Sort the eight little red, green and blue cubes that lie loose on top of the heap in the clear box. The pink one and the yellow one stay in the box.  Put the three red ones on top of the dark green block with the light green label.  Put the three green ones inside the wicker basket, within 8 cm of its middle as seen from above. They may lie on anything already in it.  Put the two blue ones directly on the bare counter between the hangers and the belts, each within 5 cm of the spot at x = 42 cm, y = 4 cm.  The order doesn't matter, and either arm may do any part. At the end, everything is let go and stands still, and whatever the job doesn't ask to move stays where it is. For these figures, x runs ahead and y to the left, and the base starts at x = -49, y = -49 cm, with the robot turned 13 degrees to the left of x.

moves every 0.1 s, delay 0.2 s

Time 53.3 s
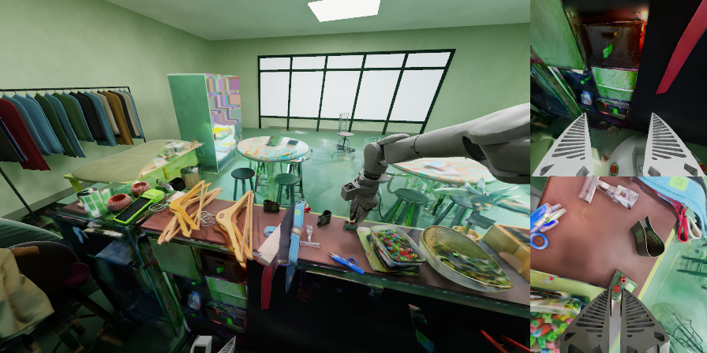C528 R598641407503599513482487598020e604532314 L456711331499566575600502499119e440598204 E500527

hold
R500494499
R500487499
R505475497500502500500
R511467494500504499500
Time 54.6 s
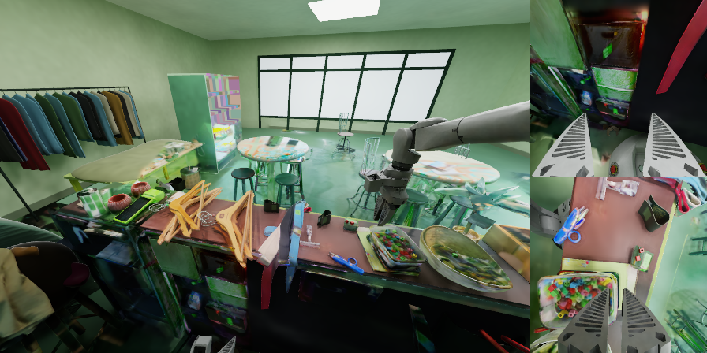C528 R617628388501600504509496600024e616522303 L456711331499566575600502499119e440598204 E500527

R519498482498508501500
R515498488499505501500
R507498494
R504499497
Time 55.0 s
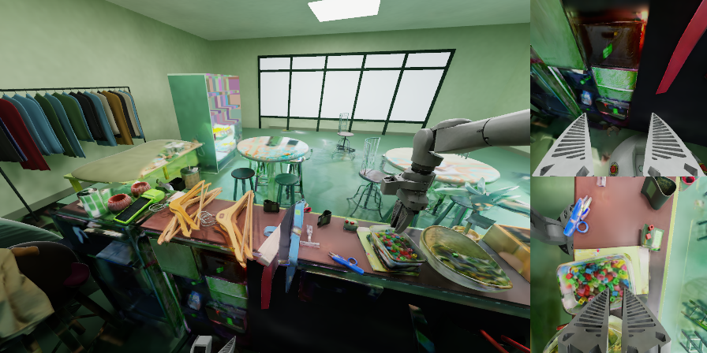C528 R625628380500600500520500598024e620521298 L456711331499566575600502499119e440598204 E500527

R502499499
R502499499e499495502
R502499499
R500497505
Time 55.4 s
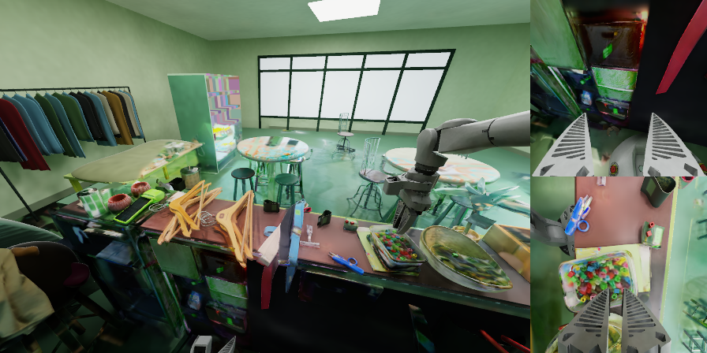C528 R626629378500600499521501598024e621521297 L456711331499566575600502499119e440598204 E500527

R500499502
hold
hold
hold
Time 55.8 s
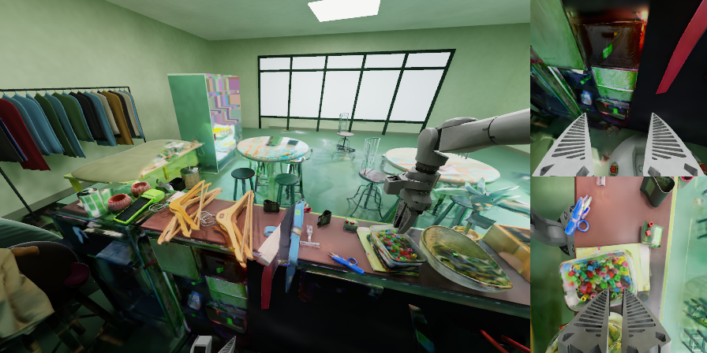C528 R626627380500600500521500598024e621520297 L456711331499566575600502499119e440598204 E500527

hold
hold
hold
R500504501500502500500
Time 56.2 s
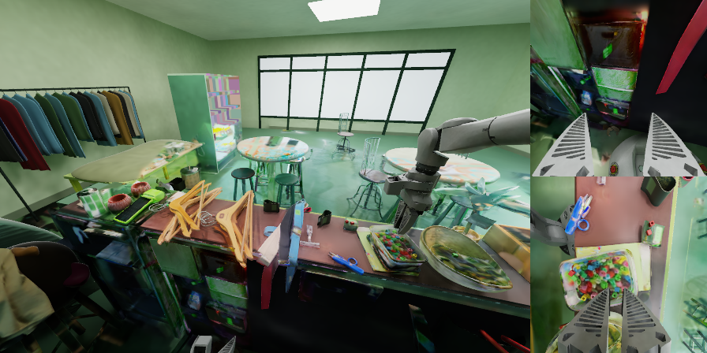C528 R626628380500600500521500598024e620520297 L456711331499566575600502499119e440598204 E500527

R500507501
R501513500499504500500
R501516500499504500500
R502516499
R501514499
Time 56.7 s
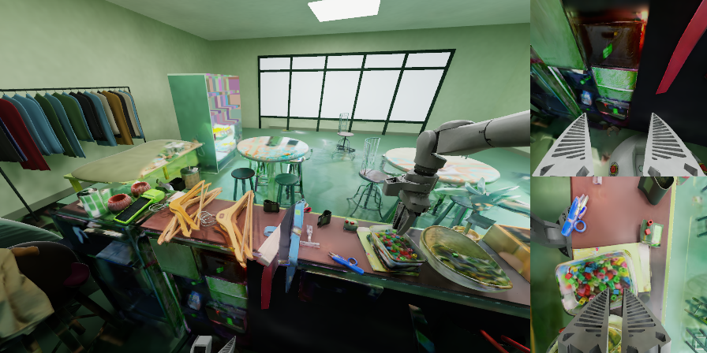C528 R626631380500600500525500597024e620522298 L456711331499566575600502499119e440598204 E500527

R500511499
R500509499
R500507499e498498502
R500507500e498497503
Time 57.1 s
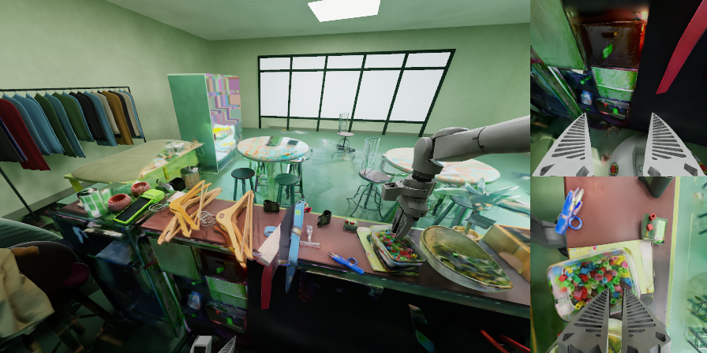C528 R626635380500600500525500597024e619523299 L456711331499566575600502499119e440598204 E500527

R501502502
R500501502
R501502500500500500475
R501501500500500500475
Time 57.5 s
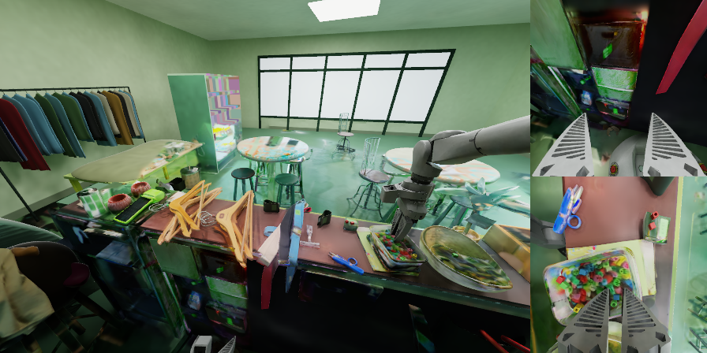C528 R626637380500600500525501597024e619523300 L456711331499566575600502499119e440598204 E500527

R501501500500500500491
R501501499500501500491
R501501499500501500491
R501496499
R501491499
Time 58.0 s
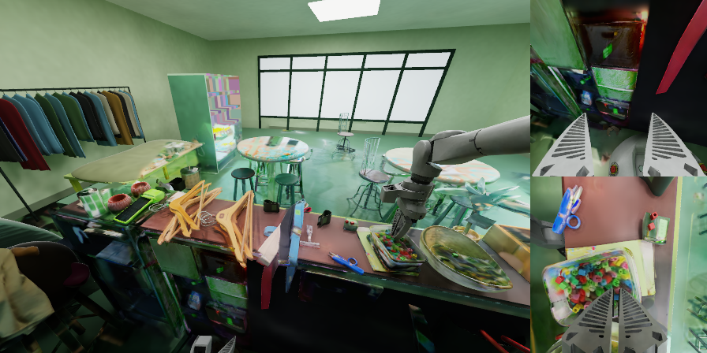C528 R626637380500600500525500597009e619523300 L456711331499566575600502499119e440598204 E500527

R501483499
R501477499
R502478500
R502483501
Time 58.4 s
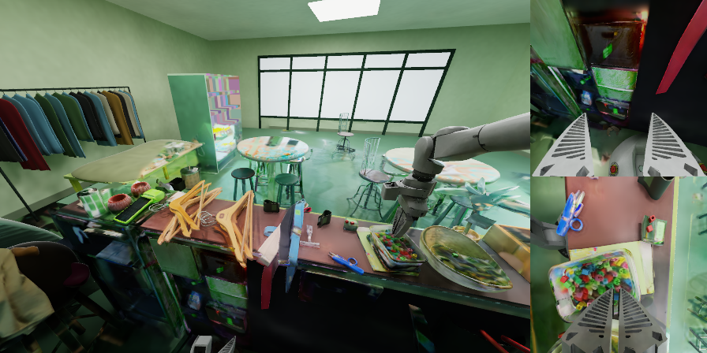C528 R625632380499600500526500597009e619521299 L456711331499566575600502499119e440598204 E500527

R503491500
R503497499
R503499498
R503499499
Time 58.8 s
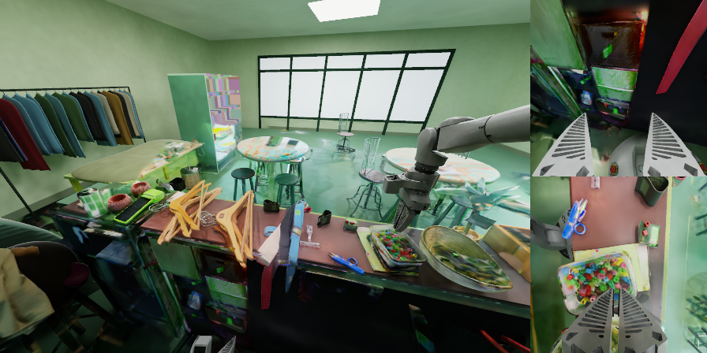C528 R625628380499600500526500597009e619518299 L456711331499566575600502499119e440598204 E500527

R503499499
R503500499
hold
hold
hold
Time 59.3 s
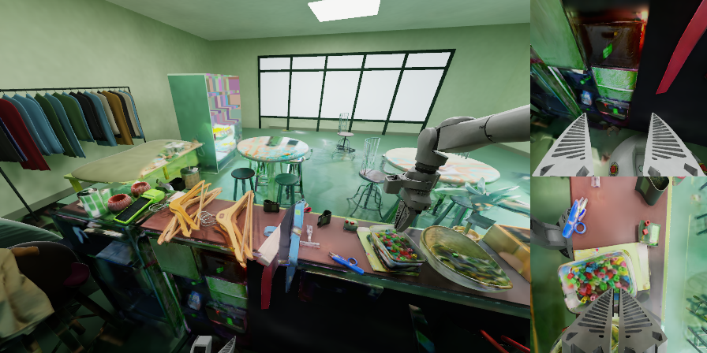C528 R626627380500600500526500597010e619518299 L456711331499566575600502499119e440598204 E500527

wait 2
R494500502
R488500504501499500491
R472500509503499501491
R461499514505499501491
R448498518506499502491
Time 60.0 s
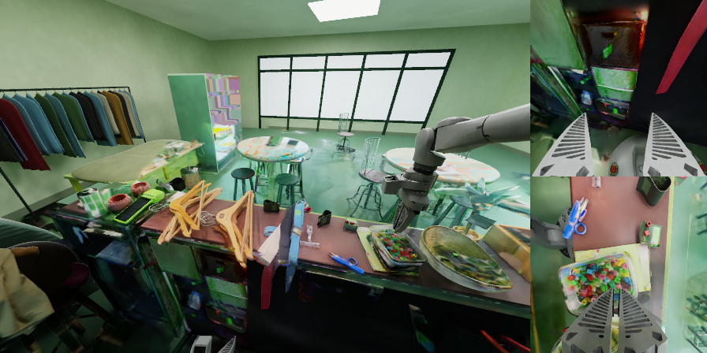C528 R622628381500600501526499597010e619517299 L456711331499566575600502499119e440598204 E500527

R441498520506498503491
R436499521506498503491
R434500520506498502491
R432503518506498502491
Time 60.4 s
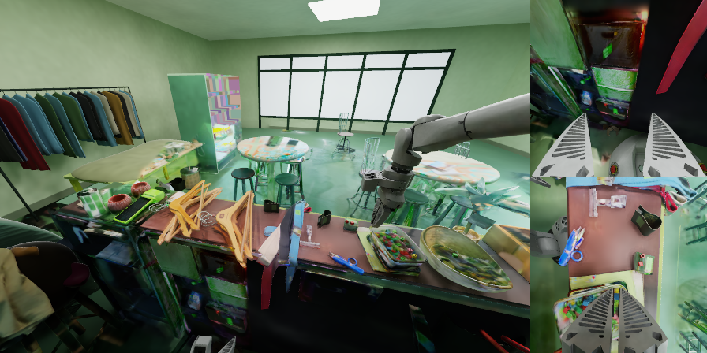C528 R600627389497599510524491597010e616515302 L456711331499566575600502499119e440598204 E500527

R432503518506498502491e484509517
R433504517506498502491e482513519
R437508515505499502491
R434508515505499502491
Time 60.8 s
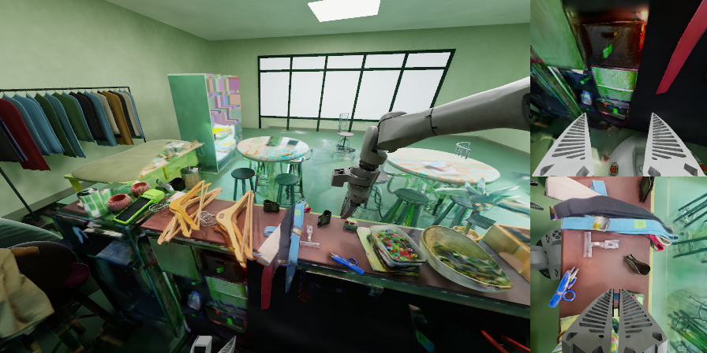C528 R573625399494598520522482596010e609516309 L456711331499566575600502499119e440598204 E500527

R432506517505498502491
R433506516505498502491
R433506517506498502491e467521520
R433511517506498502491e464527519
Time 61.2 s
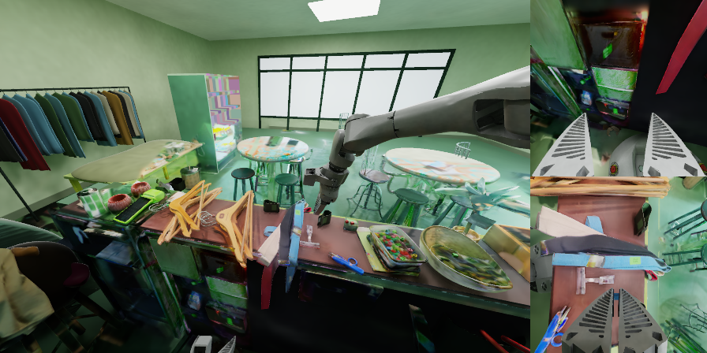C528 R547626407490595528522474594010e598521317 L456711331499566575600502499119e440598204 E500527

R436520515505498501491
R437524515505498501491
R436526514505499502491
R444529510504499502491
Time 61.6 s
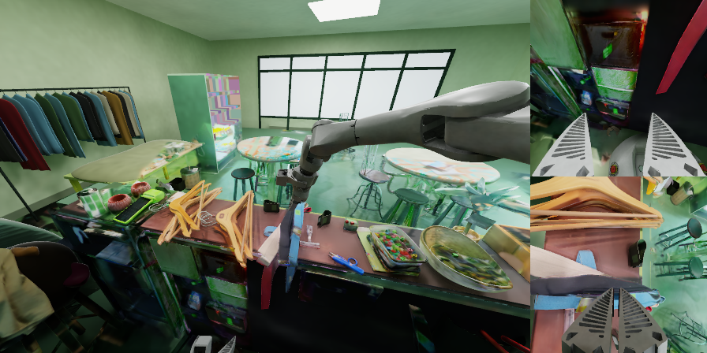C528 R522629415487592537520466592010e583530323 L456711331499566575600502499119e440598204 E500527

R451531507503498502491
R464530505502498502491e471532499
R475528503e478529497
R488528497
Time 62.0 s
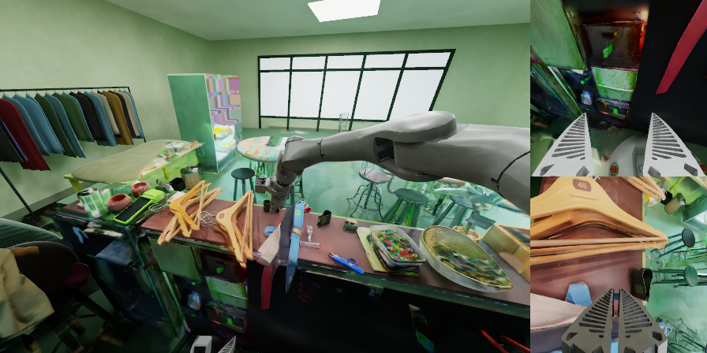C528 R504639421485589543520460590010e569540325 L456711331499566575600502499119e440598204 E500527

R492523496
R495515498
R497511499
R498506499501500500517
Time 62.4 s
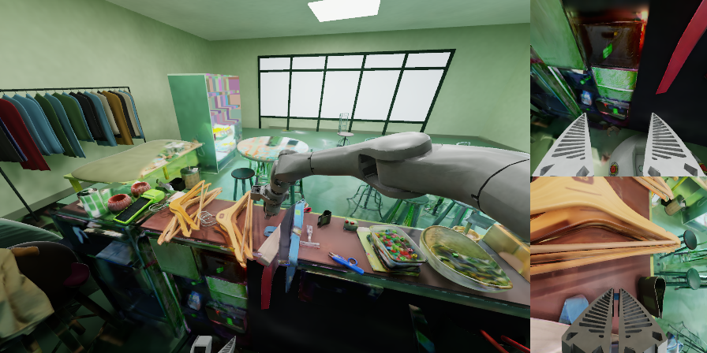C528 R501647420484589542520461590010e565546324 L456711331499566575600502499119e440598204 E500527

R498503499501500500517
R498502498500500500515
R498502499
R498502499
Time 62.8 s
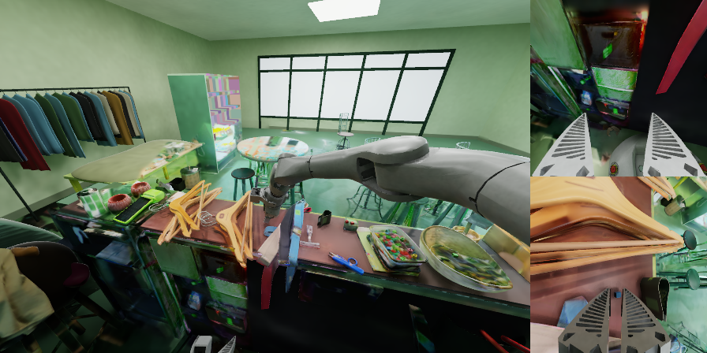C528 R501648420485589543519460590024e564548324 L456711331499566575600502499119e440598204 E500527

R498501498
R498500499
hold
hold
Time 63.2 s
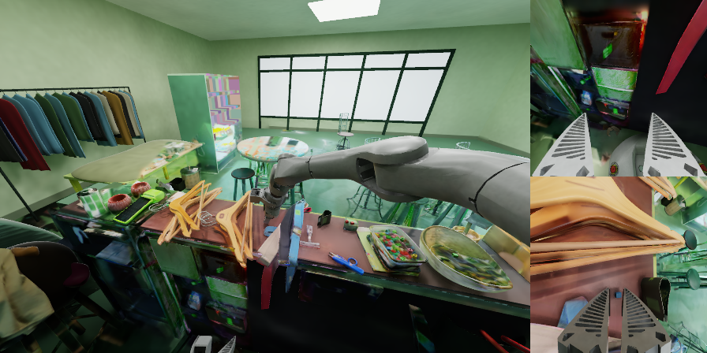C528 R501649420485589542519461590024e564548324 L456711331499566575600502499119e440598204 E500527

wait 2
R500494500
R500488500
R507474500
R514464499499500500500
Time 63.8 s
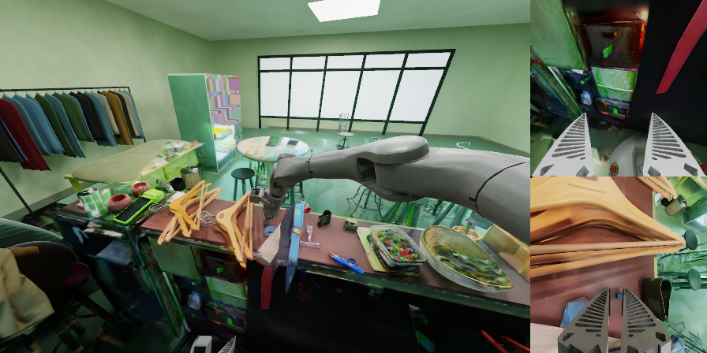C528 R500647419484589542520461590024e566545324 L456711331499566575600502499119e440598204 E500527

R529459495498500499500
R540459491497499498500
R554468487496499497500
R562476485495500497500
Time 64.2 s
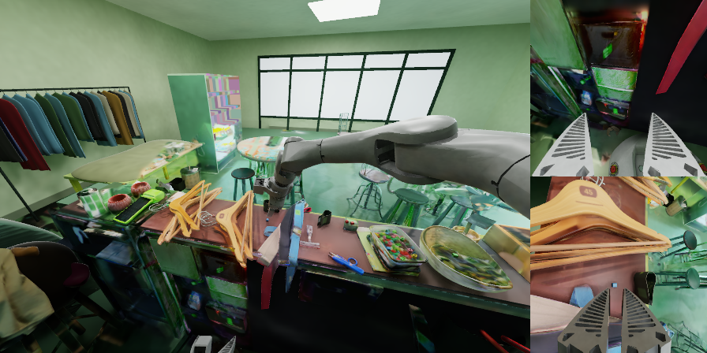C528 R509634416484591539518464591024e575537324 L456711331499566575600502499119e440598204 E500527

R568486483495500497500e549486485
R570491483495499497500e549491481
R572498479494499497500
R571498480494499497500
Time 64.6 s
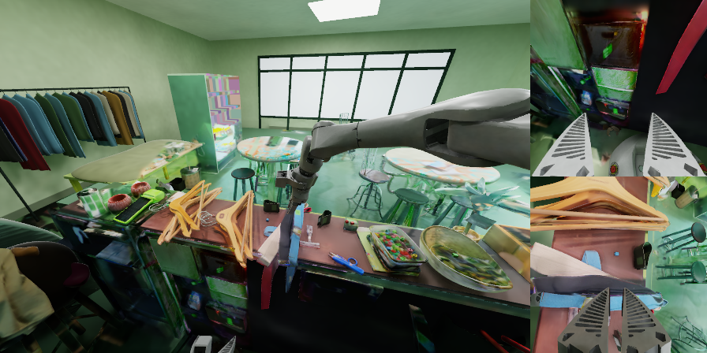C528 R534628408488594531515471594024e593528319 L456711331499566575600502499119e440598204 E500527

R569495481494499498500
R569495481494499498500
R570495481495499497500
R569495480495499497500e529503473
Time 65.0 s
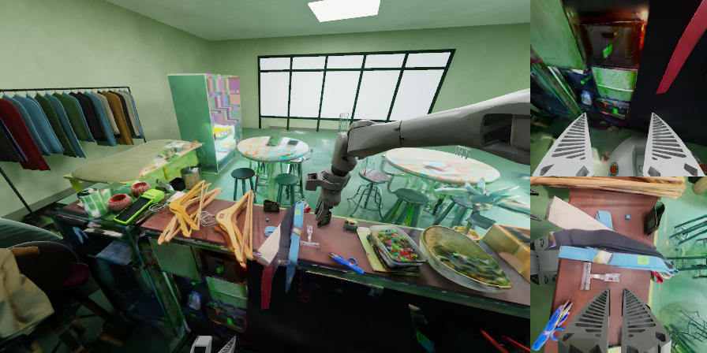C528 R561629399491597521513480597024e608526311 L456711331499566575600502499119e440598204 E500527

R568495480494499498500e526506474
R569501477493499498500
R571501477494499497500
R570497479494499497500
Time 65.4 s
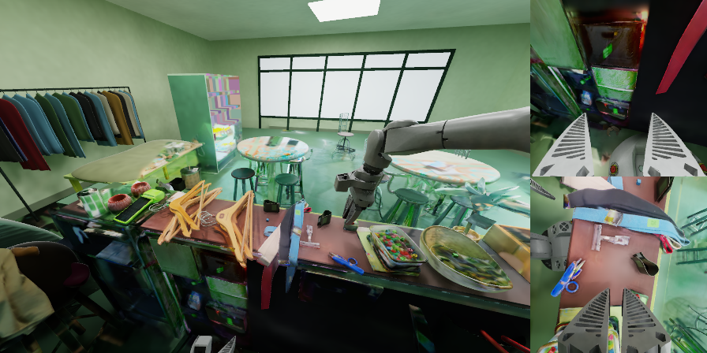C528 R588629390494599513510488599024e618526301 L456711331499566575600502499119e440598204 E500527

R567497480494499497500
R565498481495499497500
R556499482495499498500
R549499484496499498500
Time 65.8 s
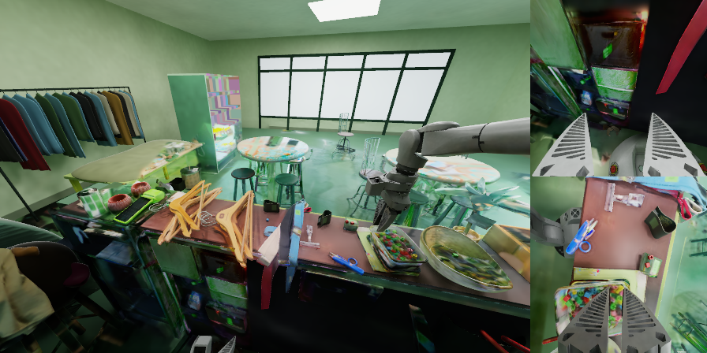C528 R614628382498600505508496600024e623527295 L456711331499566575600502499119e440598204 E500527

R534501488497499498500
R523502490497500498500
R513502493
R506502495e499495501
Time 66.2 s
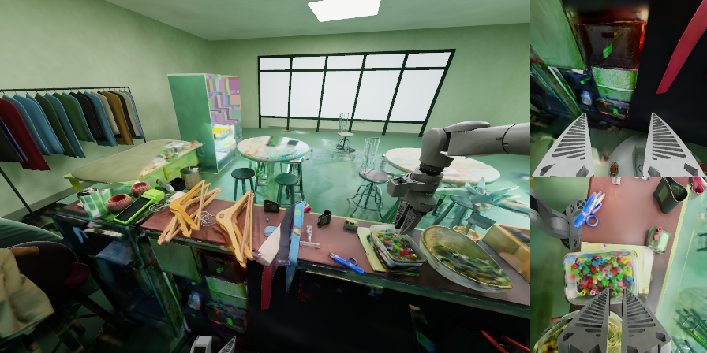C528 R628627378499600501507499600024e624528293 L456711331499566575600502499119e440598204 E500527

R503502496e500495501
R500496504
R500498503
hold
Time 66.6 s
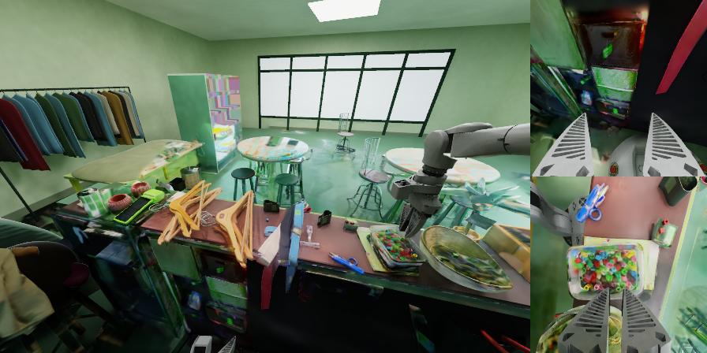C528 R630628377500600499507501600024e624527293 L456711331499566575600502499119e440598204 E500527

hold
hold
R501504500
R500507500
R500513500
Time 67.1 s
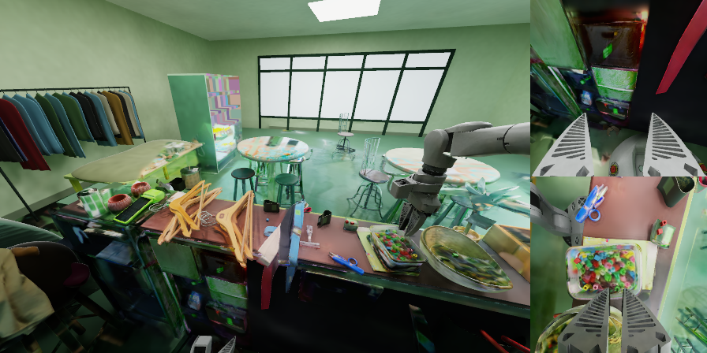C528 R630628377500600500507500600024e623527294 L456711331499566575600502499119e440598204 E500527

R500517500
R500516499
R499513499e498498504
R499510500e498495504
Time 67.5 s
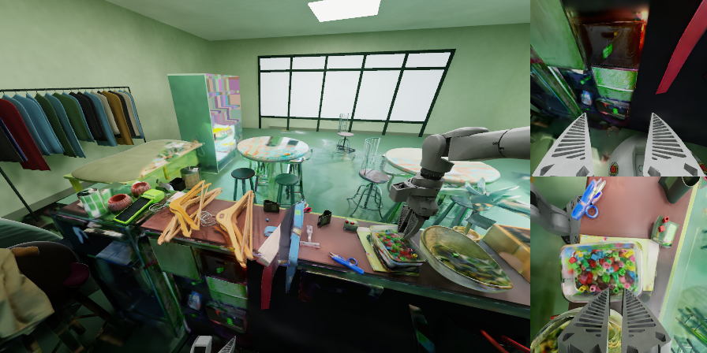C528 R630633378501600500507500600024e623528295 L456711331499566575600502499119e440598204 E500527

R499503504
R498502503
R500505501
R500505500
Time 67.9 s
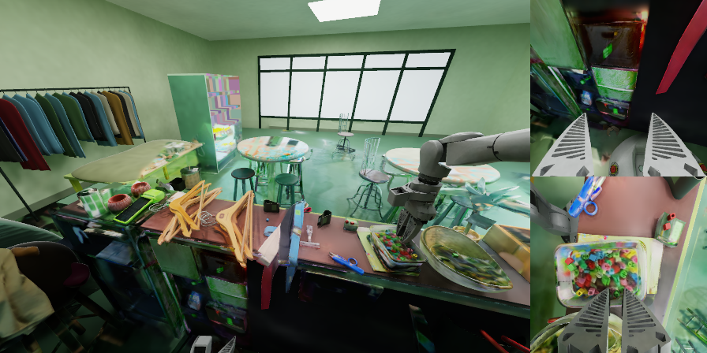C528 R630636377500600500507500600024e622528295 L456711331499566575600502499119e440598204 E500527

R500505499
R499503500500500500475
R499502500500500500475e499496502
R499501499500500500489e499496502
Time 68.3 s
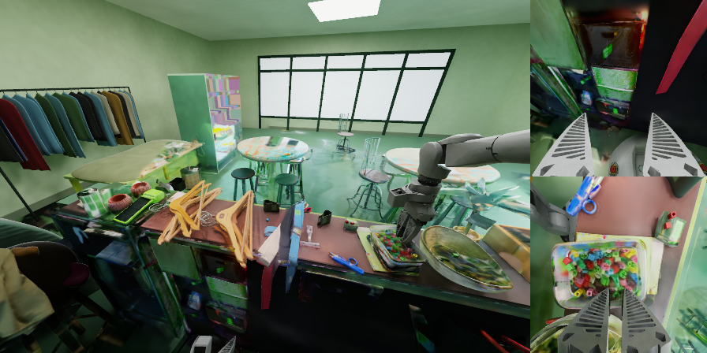C528 R630637378501600500507500600011e622528296 L456711331499566575600502499119e440598204 E500527

R499500500500499500489
R499501499500500500489
R500496499
R500491499
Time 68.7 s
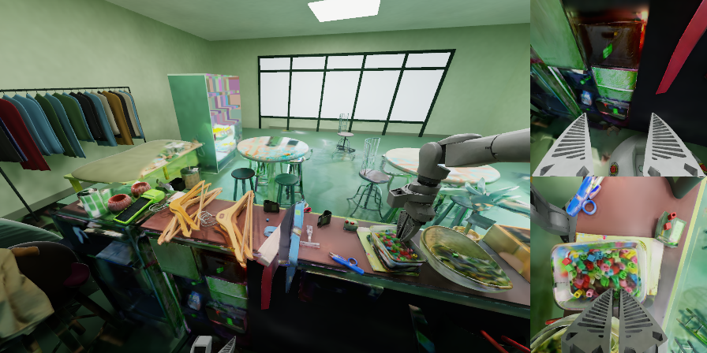C528 R629637378500600500507500600011e622527296 L456711331499566575600502499119e440598204 E500527

R502482500
R503477500
R503479500
R503484500
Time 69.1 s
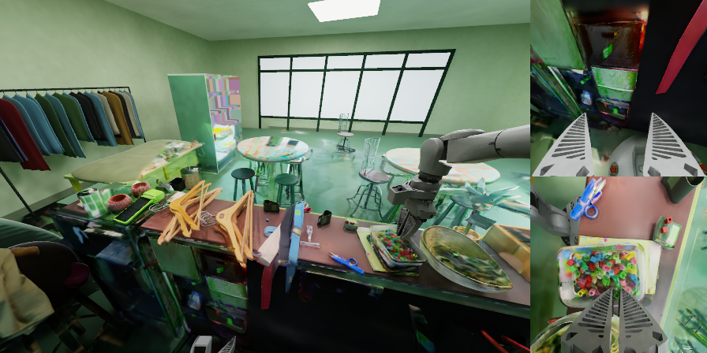C528 R629631378500600500507500600011e623525295 L456711331499566575600502499119e440598204 E500527

R503492499e499490502
R503497499e498492502
R499496505
R499497503
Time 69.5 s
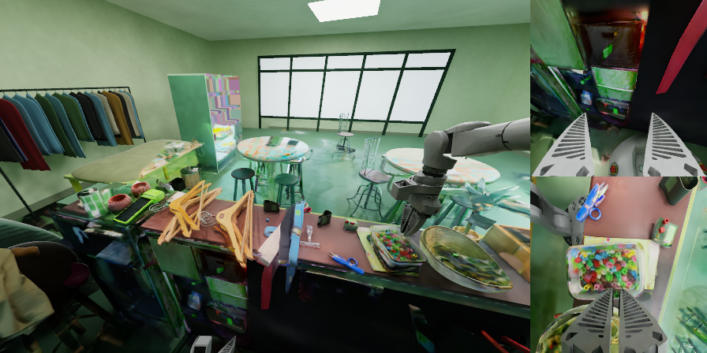C528 R630628377501600499507501600011e623522294 L456711331499566575600502499119e440598204 E500527

R499499502
hold
hold
hold
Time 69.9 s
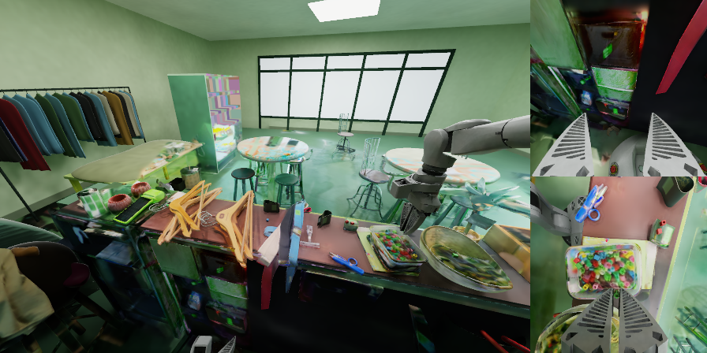C528 R629627378501600500507500600011e623521294 L456711331499566575600502499119e440598204 E500527

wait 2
R505498498
R510496495
R521496489
R531496484
R538497481500501499490
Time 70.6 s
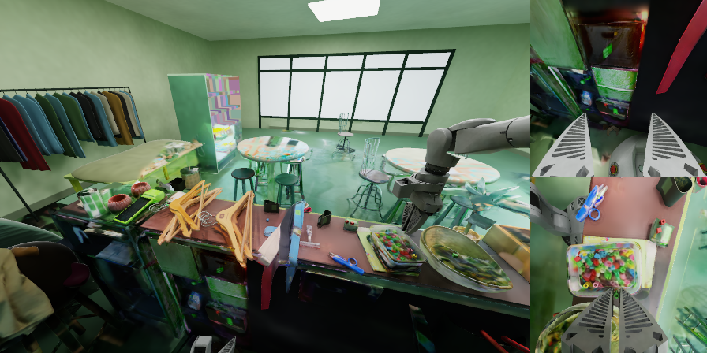C528 R633626376500600501507499600011e624521292 L456711331499566575600502499119e440598204 E500527

R540499480
R538504481501502499490
R535508482e506502488
R526514487e503503495
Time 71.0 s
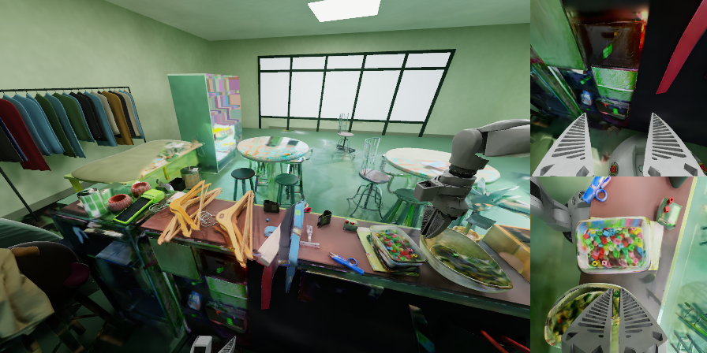C528 R647626369501600501508499600011e627523288 L456711331499566575600502499119e440598204 E500527

R516515495
R507517496
R502516495
R499509498500500500514
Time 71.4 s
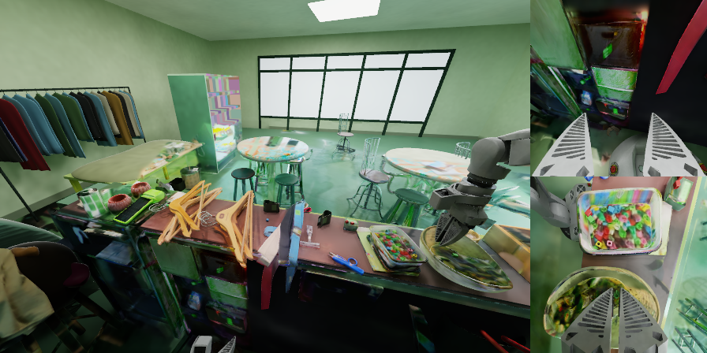C528 R655632365502600502509498600011e628524285 L456711331499566575600502499119e440598204 E500527

R499504499500500500506
R500502499499500500505
hold
R500501498
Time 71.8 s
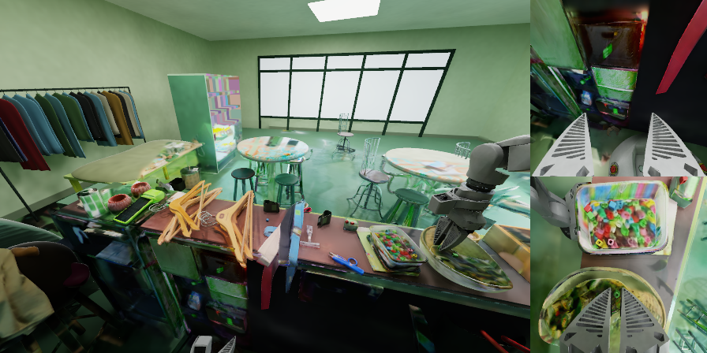C528 R655633365502600502509498600018e628525286 L456711331499566575600502499119e440598204 E500527

R499501498
R499501498
hold
hold
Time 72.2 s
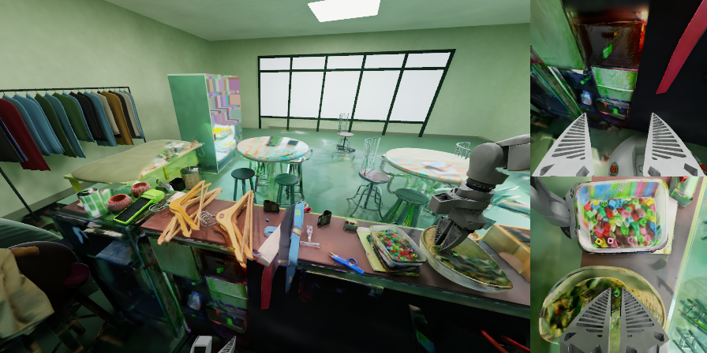C528 R655634365501600502509498600018e628525286 L456711331499566575600502499119e440598204 E500527

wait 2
R501497500
R501494500
R496489500501498500500
R491485499501495499500
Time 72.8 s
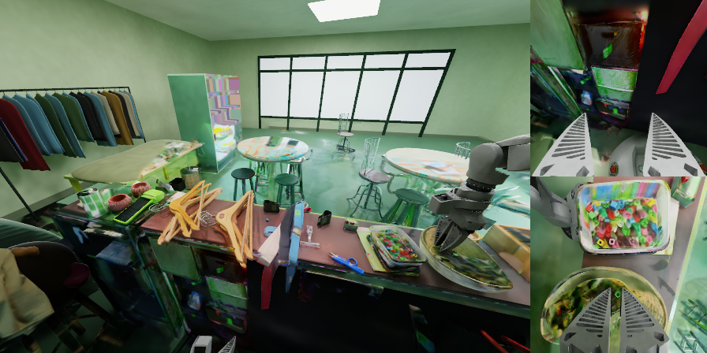C528 R655633365501600501509499600018e628525285 L456711331499566575600502499119e440598204 E500527

R479486498500488500500
R469487497500483500500
R460493494500478501500
R454495494500475501500
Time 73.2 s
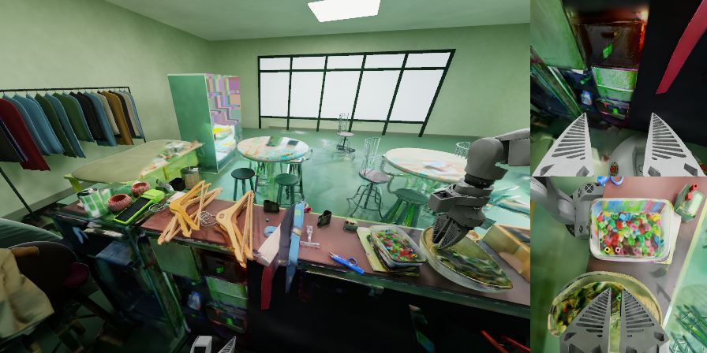C528 R648629362502600500494500600018e629522282 L456711331499566575600502499119e440598204 E500527

R452497494500473501500
R451497494500473501500
R456498494500476501500
R461498494500479501500e501499498
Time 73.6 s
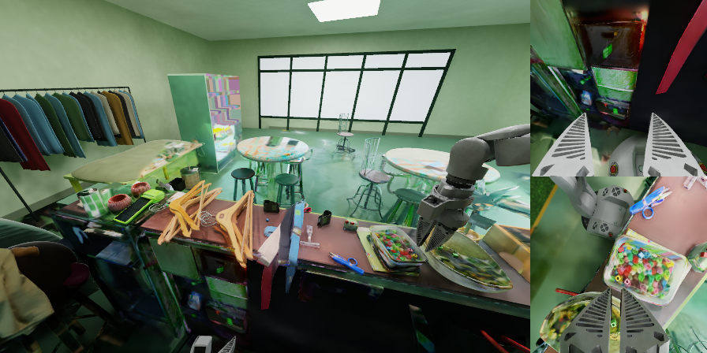C528 R629628359501600500459501591018e630519279 L456711331499566575600502499119e440598204 E500527

R473498496500485501500e501500499
R482500496500491501500
R492501498500496500500
R497500501
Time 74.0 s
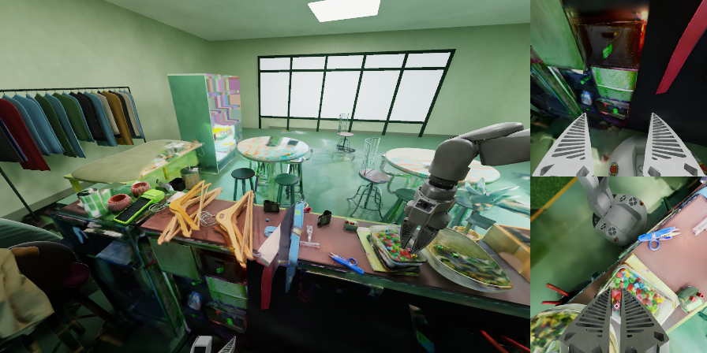C528 R618628357500600499440501580018e630518279 L456711331499566575600502499119e440598204 E500527

hold
hold
R500502502
R499504502
R500506500
